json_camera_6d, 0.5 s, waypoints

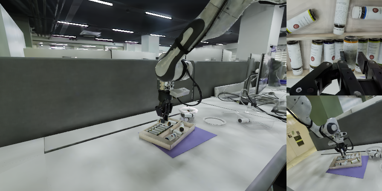R 115 133 761, 1 98 18, -68 14 -72, 22. Camera 361, -1 -98 -21
{"arm": {"position": [0.115, 0.133, 0.761], "rotation": [0.729, 0.120, -0.674, -0.684, 0.136, -0.716], "gripper": 0.022}}

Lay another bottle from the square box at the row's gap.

{"arm": {"position": [0.104, 0.124, 0.769], "rotation": [0.750, 0.129, -0.648, -0.661, 0.157, -0.734], "gripper": 0.000}}
